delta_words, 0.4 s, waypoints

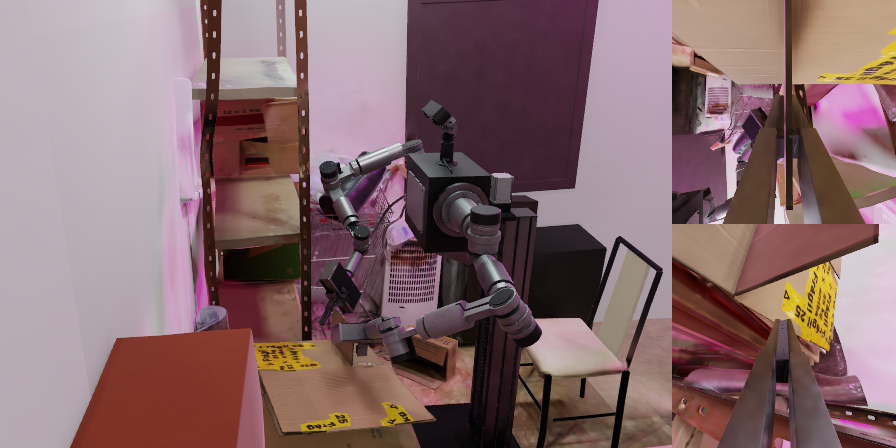R -39 919 1664, -40 43 -81, -48 -85 -22, 0. L 36 880 1490, -29 58 76, -96 -11 -27, 3. Camera 1033, 0 34 94, 100 0 0

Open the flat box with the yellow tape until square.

R right 33 up 28 away 44 tipnear 8 cw 2 tipright 24 L right 32 up 69 away 34 tipnear 25 cw 7 tipright 6 close 3
